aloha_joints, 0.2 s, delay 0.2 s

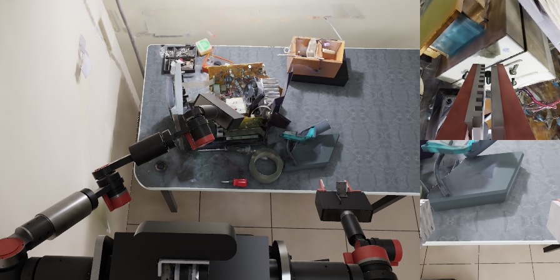R joints 66 -70 -70 -135 27 64 1, 308 -415 201, 76 -2 -65, -1 -100 2, 70. L joints -134 -116 151 -55 -12 62 151, 559 -97 216, 46 -41 -79, 63 78 -4, 3. Camera -39 -47 1383, 38 2 -92, 2 -100 -1
[-2.346, -2.017, 2.632, -0.952, -0.212, 1.085, 2.634, 0.05, 1.149, -1.215, -1.217, -2.352, 0.463, 1.125, 0.021, 1.00]

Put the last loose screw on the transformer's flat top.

[-2.339, -2.019, 2.634, -0.941, -0.207, 1.074, 2.629, 0.00, 1.149, -1.215, -1.217, -2.352, 0.463, 1.125, 0.021, 1.00]
